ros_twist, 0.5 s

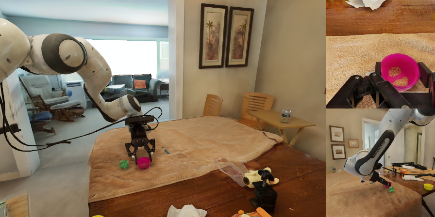R 531 56 39, -34 -78 -52, -91 41 -2, 59. Camera 202 -455 441, 63 73 -27, 75 -66 -1

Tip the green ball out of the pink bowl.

twist: {linear: {x: 0.000, y: -0.001, z: 0.000}, angular: {x: 0.00, y: 0.00, z: 0.00}}
gripper: {position: 0.019}
